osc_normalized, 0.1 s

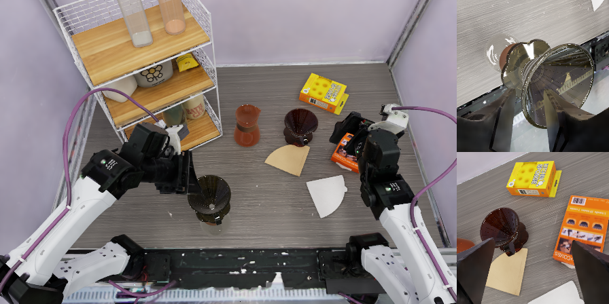R 300 -296 221, 95 -15 -27, -23 -93 -30, 86. L 150 123 212, 30 -55 -78, -26 -84 48, 30. Camera -179 6 958, 50 3 -87, -1 -100 -4

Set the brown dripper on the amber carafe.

[0.052, 0.014, -0.044, 0.052, 0.086, 0.032, -0.09, -0.002, 0.045, 0.053, 0.007, 0.010, 0.004, 0.30]
